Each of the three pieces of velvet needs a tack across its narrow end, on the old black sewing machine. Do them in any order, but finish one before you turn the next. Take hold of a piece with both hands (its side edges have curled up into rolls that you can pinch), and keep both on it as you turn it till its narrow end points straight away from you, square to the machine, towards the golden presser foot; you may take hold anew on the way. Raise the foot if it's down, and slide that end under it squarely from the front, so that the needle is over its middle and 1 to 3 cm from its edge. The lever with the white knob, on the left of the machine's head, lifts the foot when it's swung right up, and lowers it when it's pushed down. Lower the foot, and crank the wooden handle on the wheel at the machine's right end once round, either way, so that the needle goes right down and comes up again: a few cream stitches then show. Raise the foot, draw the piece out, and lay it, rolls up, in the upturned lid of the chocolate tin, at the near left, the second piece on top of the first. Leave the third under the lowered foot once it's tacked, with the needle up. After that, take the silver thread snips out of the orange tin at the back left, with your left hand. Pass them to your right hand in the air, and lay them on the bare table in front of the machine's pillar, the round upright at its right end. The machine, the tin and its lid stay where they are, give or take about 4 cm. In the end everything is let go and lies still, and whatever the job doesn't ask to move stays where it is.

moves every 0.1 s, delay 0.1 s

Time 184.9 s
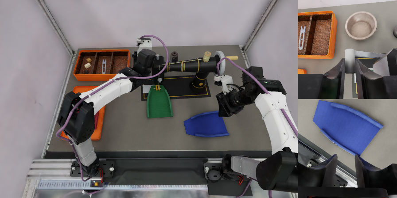C560 R578674331465591524577513562033 L488661398492541591599512503017

R476521470525440505500 L511410512526497492490
R475521470526440506500 L511410512526497491490
R477516474525446507495 L509434510520499488490
R478514477522453507495 L507458509514500486490
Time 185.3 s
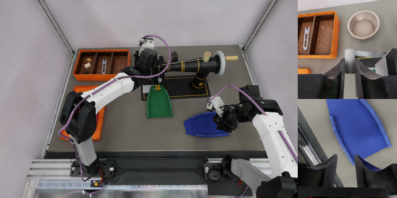C560 R574682320454587520535496594033 L488661398491542590599517503017

R482507486514467507500 L503484504506500484490
R485502492508479507500 L499509499499501483490
R487499497503487507500 L499509499499501483490
R489499497500492507500 L499508499499500485490
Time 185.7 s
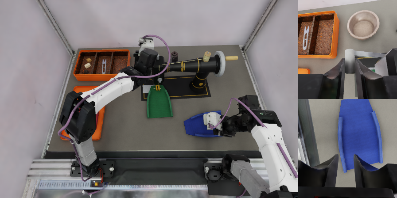C560 R572685317449584520505480598029 L488661398492542590599514503017

R489500496498495507500 L500507498499501489490
R490500495497496507500 L499507499499500491490
R491500496497497506500 L499507499499500492490
R493500496498498505500 L498507499499500492490
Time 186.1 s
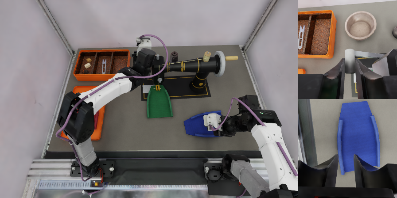C560 R570685317446582518501480598029 L488661398494542591600508503017

R496500498499499503500 L500507498498500493490
R498499498 L500507498498501495490
L501507498
L500507498
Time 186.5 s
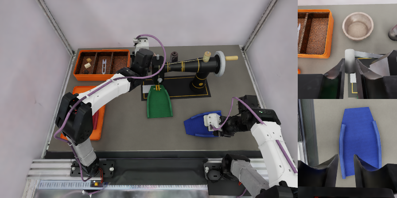C560 R569685316442580516500481598029 L488661398497542591600501503017

L500507498
L499507499498500502490
L499507499498500503490
L498507499498500503490
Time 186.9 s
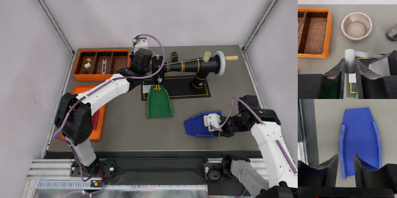C560 R569684316442580516500481598029 L488661398498542591600499503017

L498507499498500503490
L498506499498500503490
L499506499498500503490
L499506499498500503490
L499506499498500503490
L498506499498500503490
L499506499498500503490
L499506499498500503490
L499506499
L499506499
L499505499
L499506499499500501522
L499507499499500501522
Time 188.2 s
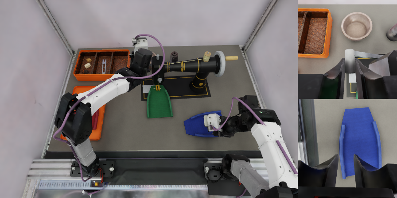C560 R569684316442580516500481598029 L488661398498542591600499503017

L499506489499499501519
L499504481
L498506464499499499500
L495500451499499497500
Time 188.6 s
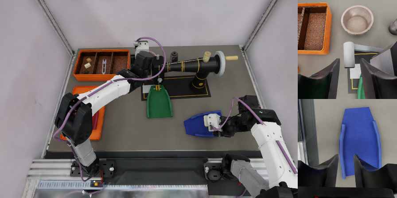C560 R569684316442580516500481598029 L488666394498546589600503500037

L495503448498500494500
L497511451497500492500
L505532465495501493494
L514550475492501493494
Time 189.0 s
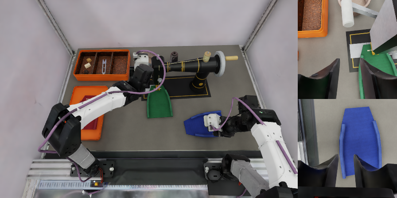C560 R569684316442580516500481598029 L487670378502552586600503496037

L521560482491503494493
L526564485491503493500
L522560487492502494500
L518550489494501495500
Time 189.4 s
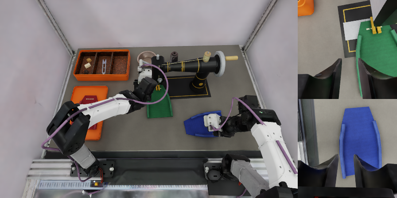C560 R569684316442580516500481598029 L491689369505563578599504491030

L513527496499500494500
L510510502502499494500
L508500506504498493500
L507497507504497494500
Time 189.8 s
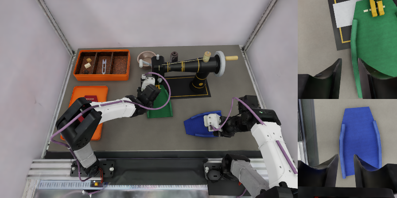C560 R569684316442580516500481598029 L493699366506568573599504488030

L506498506504497494500
L505498505503497495500
L504499505503498495500
L502500503502498497500
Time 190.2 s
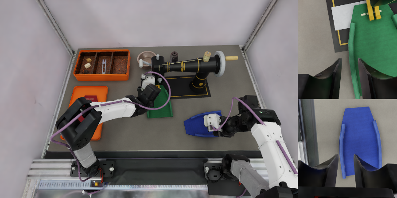C560 R569684316442580516500481598029 L494699367508566574599501489030

L501501502
hold
hold
hold
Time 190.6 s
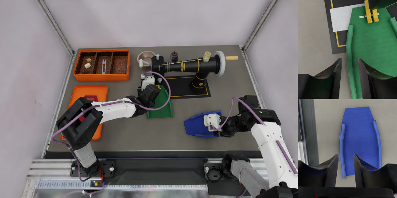C560 R569684316442580516500481598029 L495699367508565575600498490030

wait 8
L499506500
L499510500
L499513500
L499515500
L500513500
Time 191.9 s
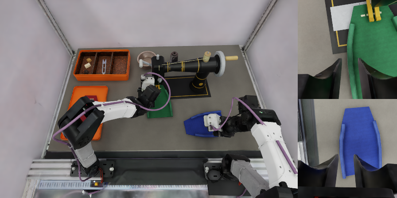C560 R569684316442580516500481598029 L494701367507566575600499491030

L501511501
L501510502
L501509502
L501508502
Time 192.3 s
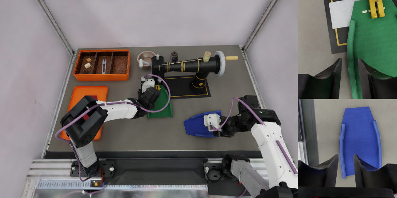C560 R569684316442580516500481598029 L494704367507566575600499491030

L501506501501500499495
L501504501501500499495
L500503501
L500502501
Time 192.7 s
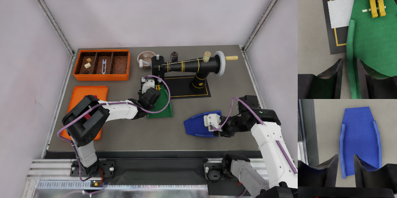C560 R569684316442580516500481598029 L495706367508566575600499491026

L500502500
L499502500
L500502500500500500494
L500501501500500500494
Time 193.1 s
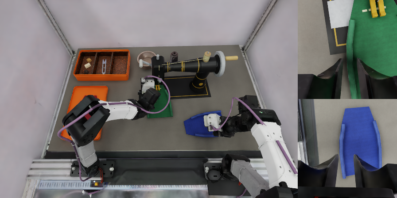C560 R569684316442580516500481598029 L495706367508565575600499491025

L500500501500500500495
hold
hold
hold
L499499500500500500486
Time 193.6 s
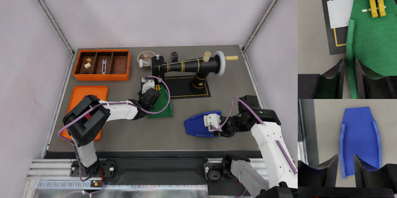C560 R569684316442580516500481598029 L495706367508565576600499491020

L500499500500500500486
L500499500500500500491
hold
hold
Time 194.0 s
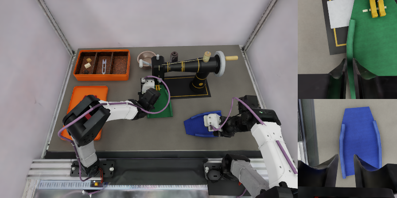C560 R569684316442580516500481598029 L495706367508565576600499491011

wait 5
L499499490500499500490
L498499481500498500490
L498500464499498501491
L497500450498498502491
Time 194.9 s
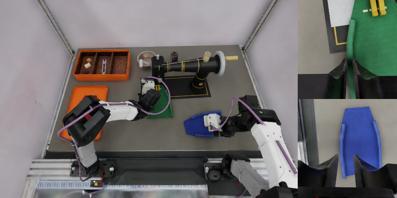C560 R569684316442580516500481598029 L495706366507564576600499492010

L490486446496500503491
L481473448495500505490
L468456460496501504490
L460445470499502502490
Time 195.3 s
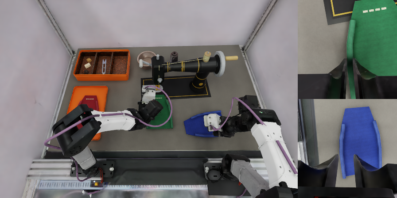C560 R569684316442580516500481598029 L494702351508567574599501488011

L447458482500504501490
L438475490500506501490
L429494497498507503490
L429502498496510504490
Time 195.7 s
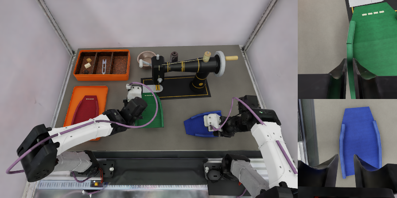C560 R569684316442580516500481598029 L478687347510563577599498489011

L435502498497513503490
L439500497498515502490
L442500498498516501490
L444500498499517500490
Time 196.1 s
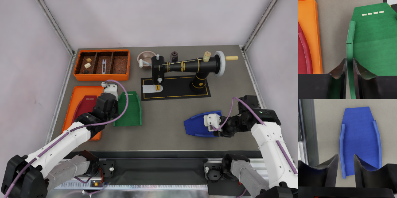C560 R569684316442580516500481598029 L452686349508564577600500490011

L445500500499517500490
L446500500500517500490
L447498501501517500490
L447495504502517499490
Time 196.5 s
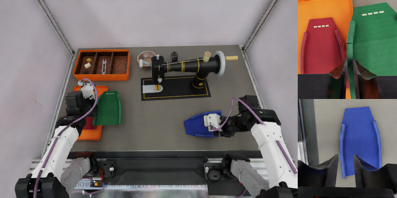C560 R569684316442580516500481598029 L427687350506566575600501491011

L445489510504516499490
L441482516507515500490
L444488518509513501490
L447497518509511502490
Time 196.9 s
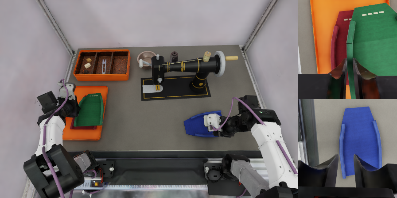C560 R569684316442580516500481598029 L404688351507569572600500491011

L467513516509509501490
L481522518510507502490
L495518516510507502490
L504518511508506500490
